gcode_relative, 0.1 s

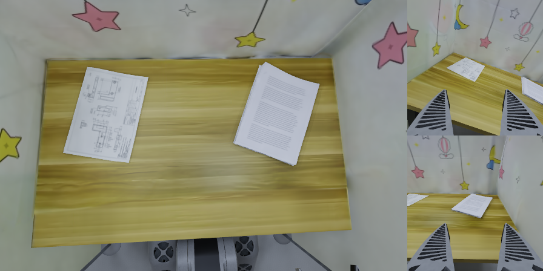R 209 -263 171, 92 -1 -39, -1 -100 2, 119. L 210 256 175, 93 0 -37, 12 -94 31, 119. Base. Camera 469 30 637, 14 -5 -99, -5 -100 5

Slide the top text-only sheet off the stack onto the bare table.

M100 (base) 4.9 0.2 0.0
